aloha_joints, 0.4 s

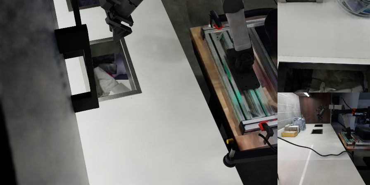R joints -10 111 114 -53 -10 -11, 476 -63 161, 66 6 -75, 8 -100 -1, 49. Camera 572 847 1101, -11 -57 -81, -98 19 0
[-0.178, 1.935, 1.988, -0.919, -0.181, -0.192, 0.66]

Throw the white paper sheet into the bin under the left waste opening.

[-0.159, 1.901, 2.042, -1.046, -0.111, -0.125, 0.66]
